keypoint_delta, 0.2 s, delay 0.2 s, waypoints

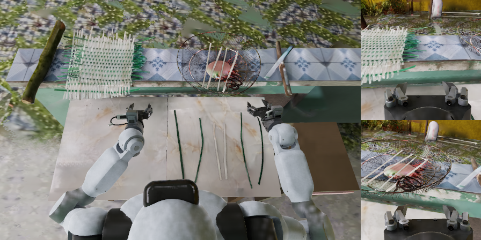R 381 1006 584, -9 53 84, 99 -6 14, 74. L -184 988 556, 0 53 85, 100 1 -1, 74. Camera 1223, 1 90 43, 100 -1 0

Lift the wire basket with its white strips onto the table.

R525502601522499508513495495 L572501605481497507496498496
